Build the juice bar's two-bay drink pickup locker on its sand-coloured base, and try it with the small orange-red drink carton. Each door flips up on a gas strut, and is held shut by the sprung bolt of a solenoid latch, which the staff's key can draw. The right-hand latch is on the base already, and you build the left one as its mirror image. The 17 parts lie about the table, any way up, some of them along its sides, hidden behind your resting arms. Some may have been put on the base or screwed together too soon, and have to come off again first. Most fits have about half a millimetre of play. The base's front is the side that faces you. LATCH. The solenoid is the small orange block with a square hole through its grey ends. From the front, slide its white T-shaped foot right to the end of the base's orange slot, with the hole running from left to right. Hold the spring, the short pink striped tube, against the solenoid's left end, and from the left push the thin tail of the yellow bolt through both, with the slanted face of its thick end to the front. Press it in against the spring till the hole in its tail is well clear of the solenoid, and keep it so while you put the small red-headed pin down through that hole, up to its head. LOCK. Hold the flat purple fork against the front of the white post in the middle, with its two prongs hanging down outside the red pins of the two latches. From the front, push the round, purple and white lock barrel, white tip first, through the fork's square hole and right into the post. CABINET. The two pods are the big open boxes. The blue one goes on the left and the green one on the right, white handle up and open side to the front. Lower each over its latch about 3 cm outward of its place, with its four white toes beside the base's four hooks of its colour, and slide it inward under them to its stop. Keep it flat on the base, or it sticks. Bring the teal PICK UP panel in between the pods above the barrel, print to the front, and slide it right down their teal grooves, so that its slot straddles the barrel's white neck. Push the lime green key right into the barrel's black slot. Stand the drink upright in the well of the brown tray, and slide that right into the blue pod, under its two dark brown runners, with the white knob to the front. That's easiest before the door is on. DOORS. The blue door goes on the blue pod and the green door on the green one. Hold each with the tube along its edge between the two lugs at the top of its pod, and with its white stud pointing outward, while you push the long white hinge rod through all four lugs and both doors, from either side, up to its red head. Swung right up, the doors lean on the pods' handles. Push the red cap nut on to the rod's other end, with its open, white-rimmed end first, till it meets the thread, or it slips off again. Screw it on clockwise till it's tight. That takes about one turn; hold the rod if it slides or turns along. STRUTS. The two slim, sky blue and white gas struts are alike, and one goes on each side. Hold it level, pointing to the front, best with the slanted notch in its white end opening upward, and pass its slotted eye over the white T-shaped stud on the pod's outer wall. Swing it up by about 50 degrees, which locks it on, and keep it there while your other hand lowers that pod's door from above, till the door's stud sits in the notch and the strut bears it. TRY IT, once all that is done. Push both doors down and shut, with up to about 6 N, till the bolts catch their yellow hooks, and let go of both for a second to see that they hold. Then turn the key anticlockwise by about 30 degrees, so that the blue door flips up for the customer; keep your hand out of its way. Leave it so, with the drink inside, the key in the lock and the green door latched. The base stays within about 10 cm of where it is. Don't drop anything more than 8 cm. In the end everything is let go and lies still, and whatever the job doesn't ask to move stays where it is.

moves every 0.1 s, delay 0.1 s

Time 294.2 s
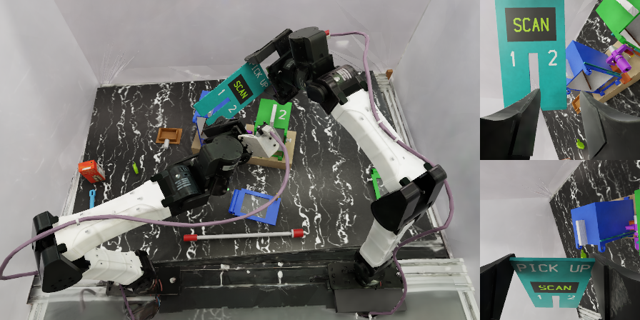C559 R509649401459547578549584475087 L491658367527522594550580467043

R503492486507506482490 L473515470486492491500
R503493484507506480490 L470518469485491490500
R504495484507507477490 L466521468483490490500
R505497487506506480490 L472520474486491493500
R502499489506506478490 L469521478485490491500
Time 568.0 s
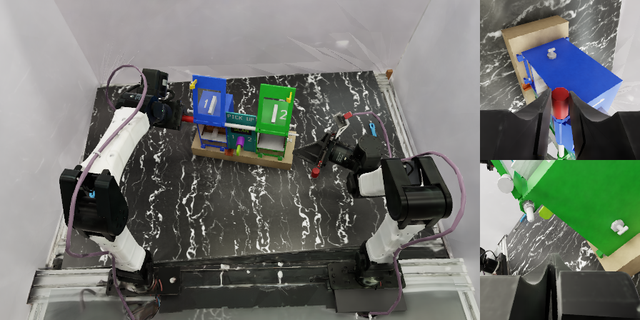C559 R536705382413501549536568564000 L454696402503583556517445582018

R501501528497500502500 L502500500
R501504526496500502500 L502500500
R501506526495500501500 L502500500
R497506518495500501500 L502500500
R493505509495500501500 L502500500
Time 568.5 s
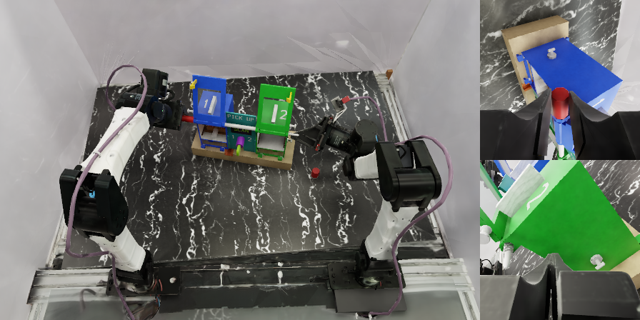C559 R536703395412497548534566566000 L454696402503583556517445582018

R489507500493499501500 L502500500
R486508496493498501500 L502500500
R484508495493497500500 L502500500
R482508495494497500500 L502500500
R486508496493498500500 L502500500
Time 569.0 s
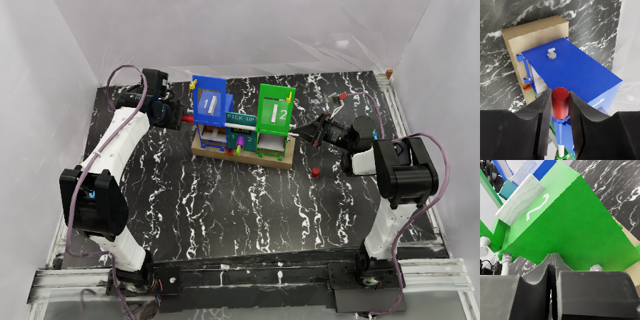C559 R534702395412497547533566567000 L454696402503583556517445582018

R487508496493498500500 L502500500
R499509497493500500500
R508509498493502500500 L502500500
R512510498493502500500 L502500500
R515508495493502500500 L502500500
R517507492493502500500
